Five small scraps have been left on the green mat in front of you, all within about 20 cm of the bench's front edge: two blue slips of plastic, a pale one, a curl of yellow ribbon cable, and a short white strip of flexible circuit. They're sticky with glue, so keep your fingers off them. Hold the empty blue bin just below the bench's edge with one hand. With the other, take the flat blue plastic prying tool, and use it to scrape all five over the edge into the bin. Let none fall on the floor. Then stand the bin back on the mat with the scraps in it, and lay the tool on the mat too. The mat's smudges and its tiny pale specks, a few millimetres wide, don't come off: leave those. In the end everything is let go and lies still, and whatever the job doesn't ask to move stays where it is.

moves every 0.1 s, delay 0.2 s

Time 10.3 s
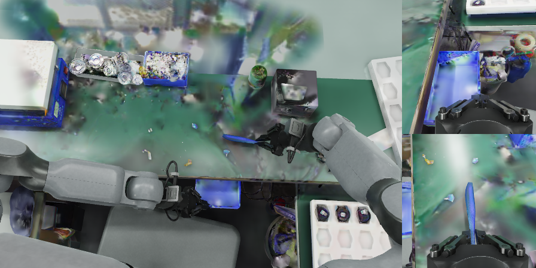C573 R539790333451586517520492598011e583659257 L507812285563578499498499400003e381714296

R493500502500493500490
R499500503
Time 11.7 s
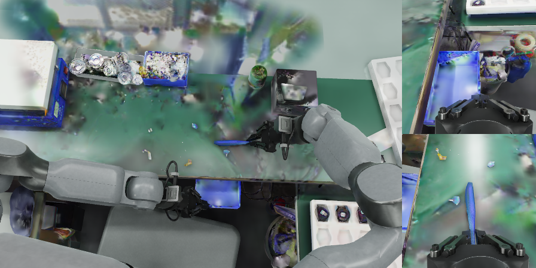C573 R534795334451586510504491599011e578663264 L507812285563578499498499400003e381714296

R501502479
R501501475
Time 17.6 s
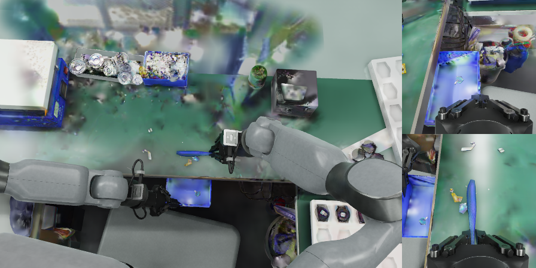C573 R505797325459591510503490599011e576662266 L484812287563578499498500400003e362707292

R499501473499500499490
R500501477
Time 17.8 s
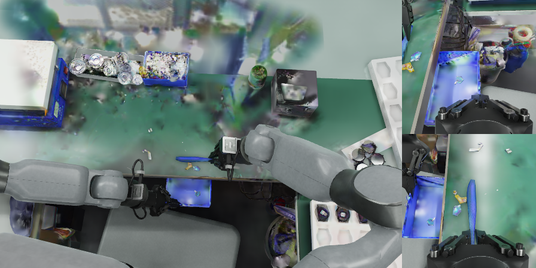C573 R504797320459591510503490599011e578662263 L484812287563578499498500400003e362707292

R500501480
R500500483
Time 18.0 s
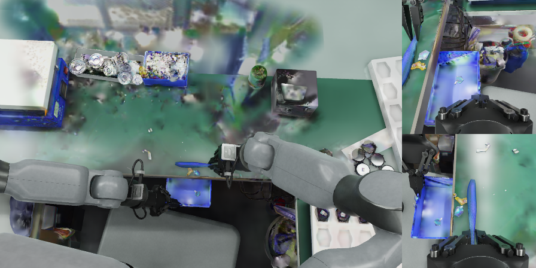C573 R504797315460591510503490599011e579662261 L484812287563578499498500400003e362707292

R500500483
R500501484
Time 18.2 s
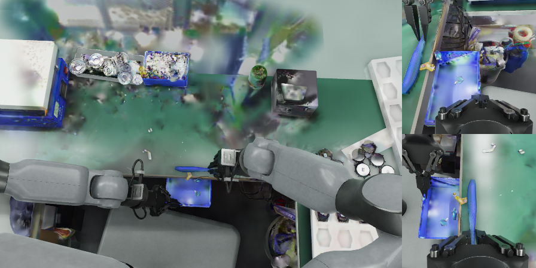C573 R504797312460591510503490599011e580662260 L484812287563578499498500400003e362707292

R500500486
R501492491
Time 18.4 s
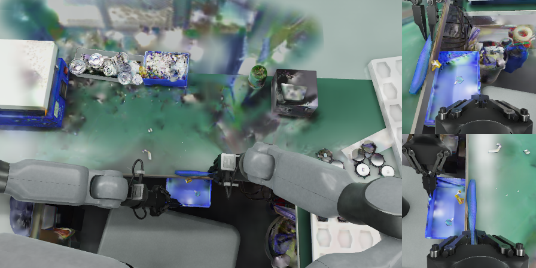C573 R503797309460591510503491599011e581661259 L484812287563578499498500400003e362707292

R501484497
R501482511
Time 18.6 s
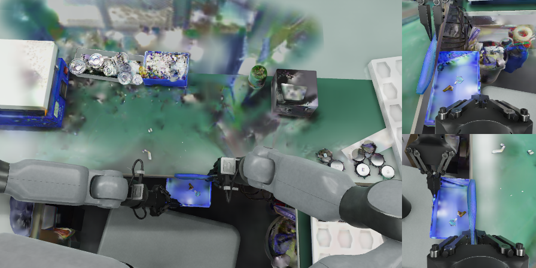C573 R503796306460591509503491600011e582661257 L484812287563578499498500400003e362707292

R500484517
R500490514
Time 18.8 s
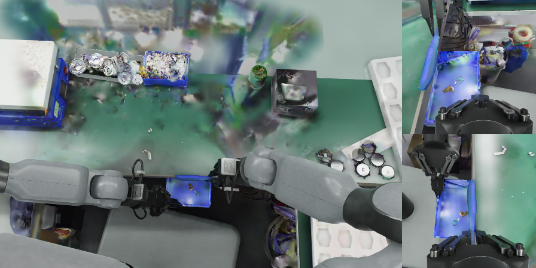C573 R504793306460591509503492600011e583659256 L484812287563578499498500400003e362707292

R499495508
R499499502
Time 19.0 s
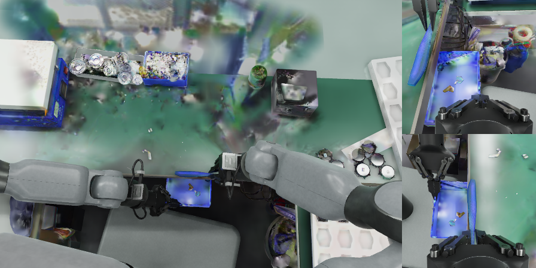C573 R504791309460591509503492600011e583658257 L484812287563578499498500400003e362707292

R499499502
R499499502
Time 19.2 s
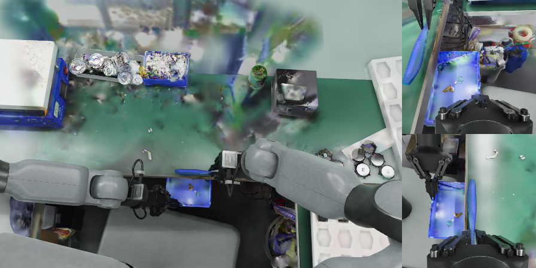C573 R504791310460591509503491600011e583658257 L484812287563578499498500400003e362707292

R499499502
R499499502
R499499501
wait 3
R491499507 L489500501
R483500514 L477500501
R467501526 L462501502
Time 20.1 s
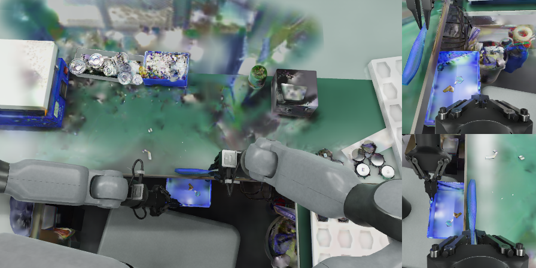C573 R503790310460591510503491600011e582658258 L483811287563578499498499400003e361706292

R455503534 L455499502
R446502540 L451499504
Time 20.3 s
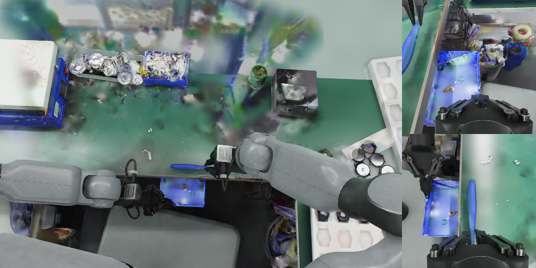C573 R499790314460591510504491600011e579659262 L477812287563578499498499400003e357704290

R445503540 L453499504e468482480
R455504531 L462499503e475487481
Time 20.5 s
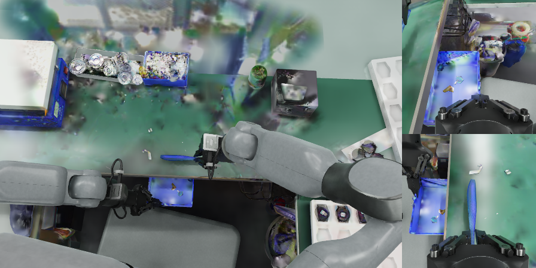C573 R490790322460591510504491600011e573661269 L467812287563578498498499400003e351700288

R464506523 L471500502
R481514511499499499490 L487499501
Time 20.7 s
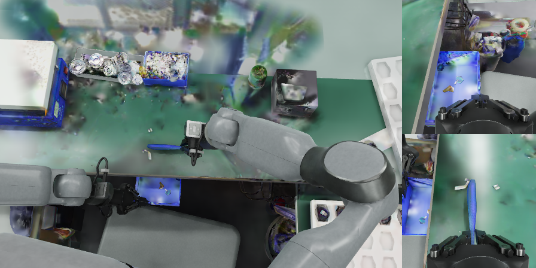C573 R480790331460591510504491599011e565663276 L457812288563578498498500400003e345696284

R491520503 L497500501
R498518497e496516500 L501499499
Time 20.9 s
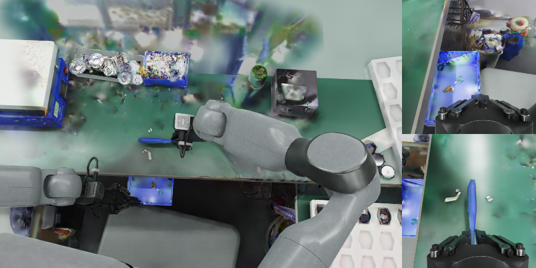C573 R474791335460591510503491600011e560666280 L452812288563578499498500400003e342694282

R501513495e500512498
R500506489500501499490
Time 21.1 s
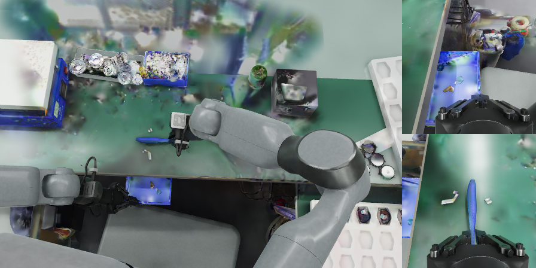C573 R473795336460591509502491600011e558668282 L452812289563578499499500400003e341694282

R502503484500501498490
R501502475
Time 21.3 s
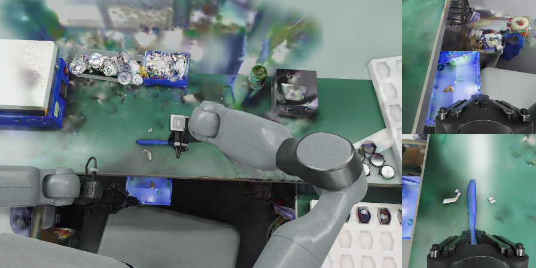C573 R473796335461591509503491600011e558670281 L452811288563578499498500400003e341694282

R502502474
R503502473500500498490
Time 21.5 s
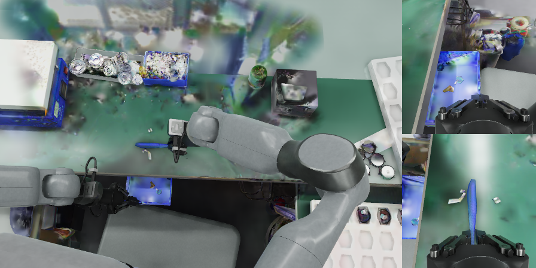C573 R472796331461592510503491600011e559670281 L452811288563578499498500400003e341694282

R502502473
R501502472
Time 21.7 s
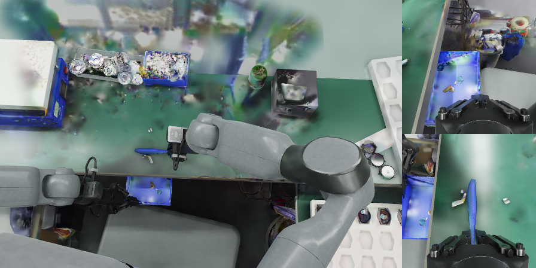C573 R472796326462592510503491600011e561670279 L452811288563578499498499400003e341694282

R502502473
R502503476
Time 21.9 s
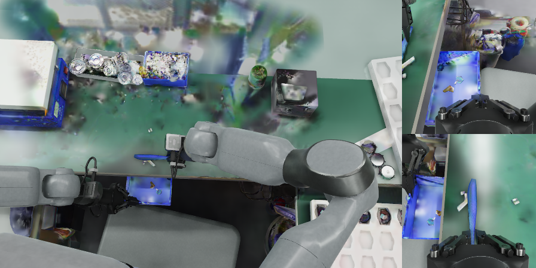C573 R471796321463592510502490599011e562669278 L452811288563578499498499400003e341694282

R502503479
R503503482499500499490e500495501
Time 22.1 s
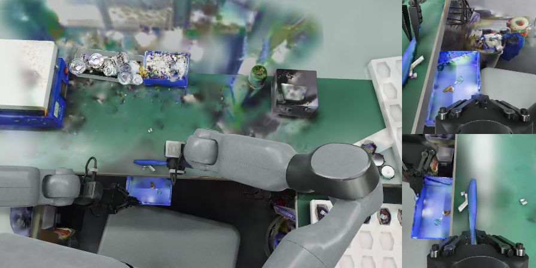C573 R471796317463592510503490599011e564669277 L452811288563578499498499400003e341694282

R503503482e499493503
R502503482
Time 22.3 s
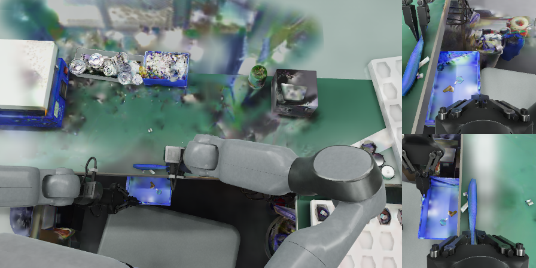C573 R471796314463592510503490599011e565669276 L452811288563578499498499400003e341694282

R501503482499500498490
R502494488
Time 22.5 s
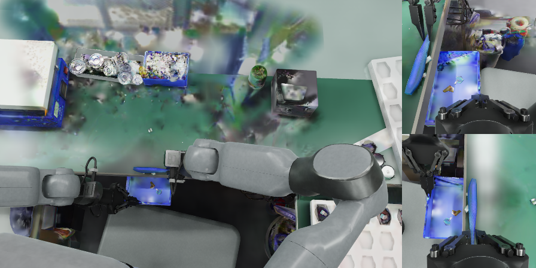C573 R471796312463592510503490599011e565668276 L452811288563578499498499400003e341694282

R502486493
R503484508e498481504
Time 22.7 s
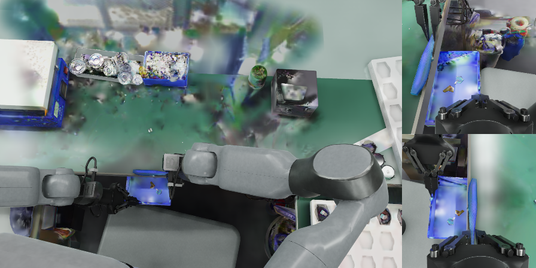C573 R471796309464593510503490599011e565667276 L452811288563578499498499400003e341694282

R502487516e494480507
R504494512
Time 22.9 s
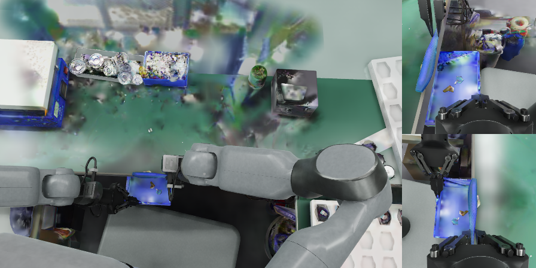C573 R471793308464593509503491600011e565665276 L452811288563578499498499400003e341694282

R503499504
R502502498
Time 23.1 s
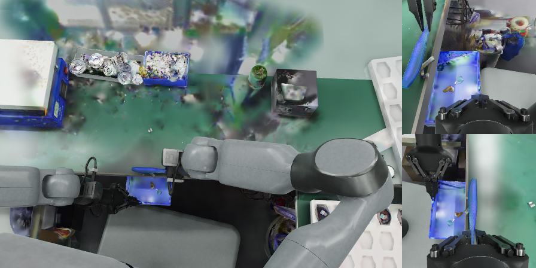C573 R471790311464593510503491600011e564662278 L452811288563578499498499400003e341694282

R501502498
R501502498
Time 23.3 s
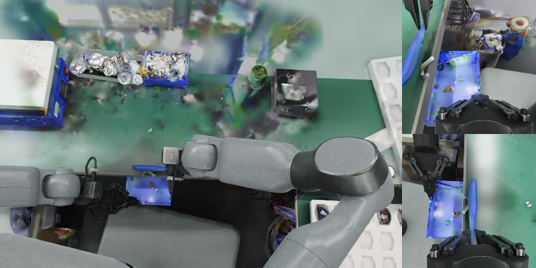C573 R472790312464593510503491600011e564661278 L452811288563578499498499400003e341694282

R501501499
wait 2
R501501511
R502501522
R503500545
R502498562
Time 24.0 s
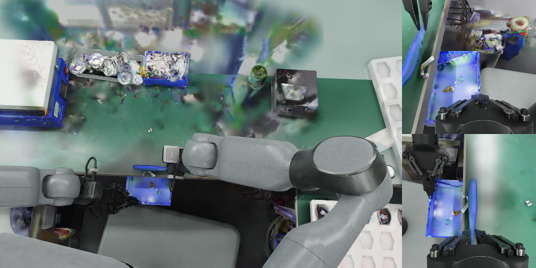C573 R472791314465593509503492600011e563661279 L452811288563578499498499400003e341694282

R503497574
R503498574
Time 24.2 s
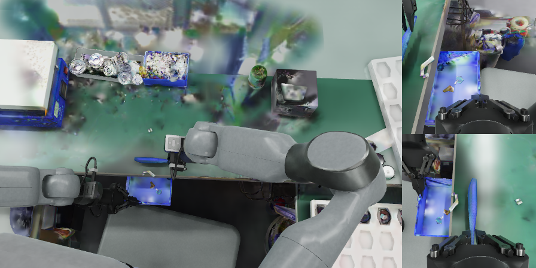C573 R473791322464593508502493600011e560661281 L452811288563578499498499400003e341694282

R502501561501499500490
R500503547
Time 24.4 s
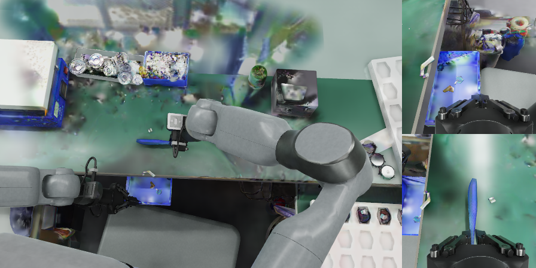C573 R474791337464593508502492600011e555661285 L452811288563578499498499400003e341694282

R499512525
R498518511e492522501
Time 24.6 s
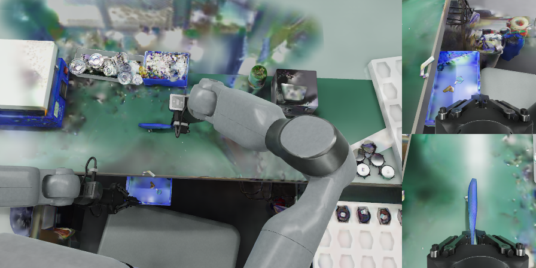C573 R475791348464593508502492600011e549663288 L452811288563578499498499400003e341694282

R498517498e499519498
R497510496
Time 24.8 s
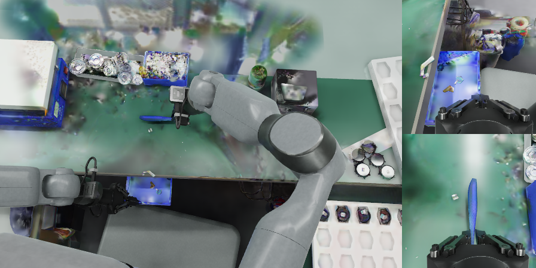C573 R475793353465593509501491600011e546666289 L452811288563578499498499400003e341694282

R499503492500501499490
R499502486
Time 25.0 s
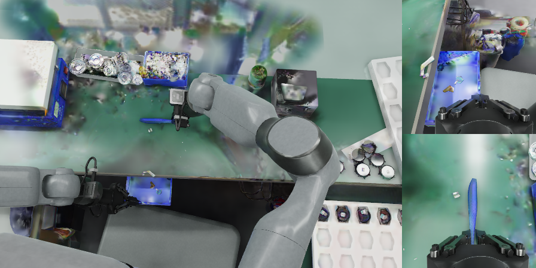C573 R475796353465593509501491600011e546669289 L452811288563578499498499400003e341694282

R499502477
R500502472499499499490
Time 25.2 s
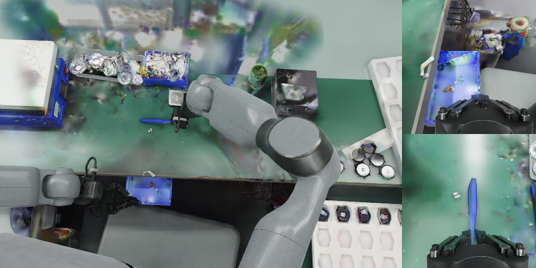C573 R474796352465593510502490599011e547669288 L452811288563578499498499400003e341694282

R500501471
R500501471e516504490
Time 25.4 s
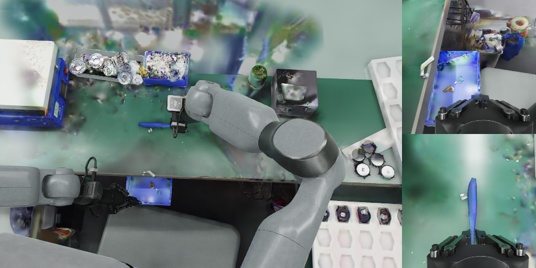C573 R474796348466593510502490599011e549668287 L452811288563578499498499400003e341694282

R501501472499500499490e516504490
R499501473
